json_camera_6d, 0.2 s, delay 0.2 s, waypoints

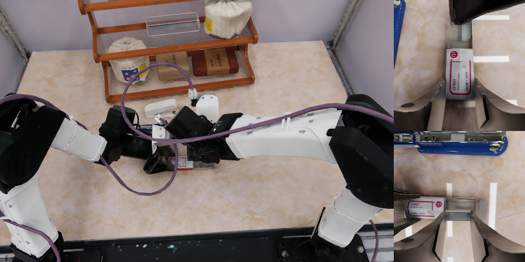R 14 45 775, -5 -15 99, 100 -4 4, 32. L -64 84 815, 92 20 35, 5 82 -57, 38. Camera 745, 0 -56 -83
{"right": {"position": [0.014, 0.045, 0.775], "rotation": [-0.031, -0.989, -0.148, 0.998, -0.037, 0.042], "gripper": 0.032}, "left": {"position": [-0.064, 0.084, 0.815], "rotation": [0.401, -0.543, -0.738, 0.047, 0.817, -0.575], "gripper": 0.038}}

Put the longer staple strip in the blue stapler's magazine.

{"right": {"position": [0.038, -0.043, 0.812], "rotation": [-0.045, -0.968, -0.248, 0.999, -0.043, -0.013], "gripper": 0.027}, "left": {"position": [-0.064, 0.084, 0.815], "rotation": [0.404, -0.546, -0.734, 0.059, 0.816, -0.575], "gripper": 0.036}}
